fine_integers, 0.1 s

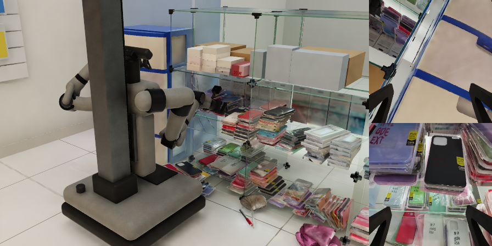R 591 -42 408, 88 3 -48, 3 -100 0, 88. L 283 244 637, 77 -1 -64, -31 86 -40, 90. Camera -1043 -1102 1031, 73 59 -34, 63 -78 0
59057,-4200,40761,-26907,-411,-15938,8818,28345,24378,63733,-5875,22031,-2956,8950

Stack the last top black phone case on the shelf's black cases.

58728,-4291,40831,-26838,-310,-16093,9000,28345,24378,63733,-5875,22031,-2956,8937
